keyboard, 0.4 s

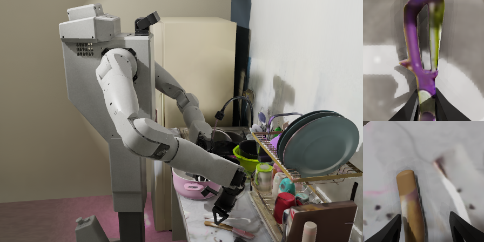R 153 875 1242, -27 96 10, 43 3 90, 54. L 96 884 1514, -8 99 -8, -75 0 66, 18. Base. Head 0 62. Camera 906, 0 34 94, 100 0 0

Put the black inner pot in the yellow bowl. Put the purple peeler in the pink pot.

R> d19 r9 s27 q2 L> x18
